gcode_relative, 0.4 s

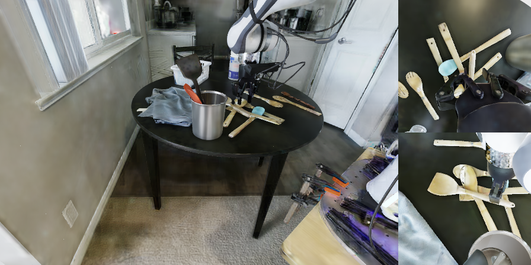R 585 -16 89, -11 3 -99, 27 96 0, 51. Camera 68 655 456, 65 -52 -55, -61 -79 2

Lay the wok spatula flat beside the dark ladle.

G91 G1 X0.0 Y0.1 Z-0.2 A-0.1 B0.1 C0.0 S50.1
